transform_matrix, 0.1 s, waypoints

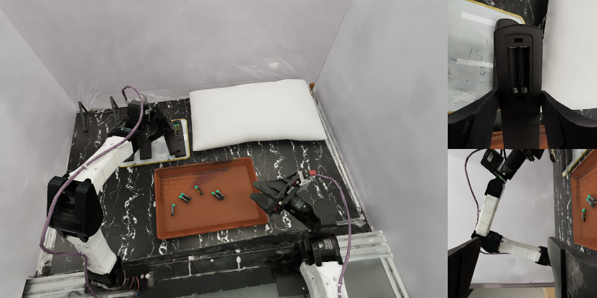R 186 -162 230, 73 68 -2, -2 0 -100, 82. L 497 138 146, 75 -20 -63, 17 -86 48, 49. Camera -83 -50 917, 52 -3 -85, -8 -100 -1
right matrix: 0.680 -0.023 0.733 0.186 -0.733 -0.001 0.680 -0.162 -0.015 -1.000 -0.018 0.230; gripper: 0.082
left matrix: 0.640 0.172 0.749 0.497 0.465 -0.863 -0.199 0.138 0.612 0.475 -0.632 0.146; gripper: 0.049

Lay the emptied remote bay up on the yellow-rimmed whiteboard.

right matrix: 0.676 -0.014 0.737 0.187 -0.737 -0.003 0.676 -0.163 -0.007 -1.000 -0.012 0.232
left matrix: 0.714 0.140 0.686 0.513 0.298 -0.947 -0.116 0.156 0.634 0.288 -0.718 0.126; gripper: 0.006
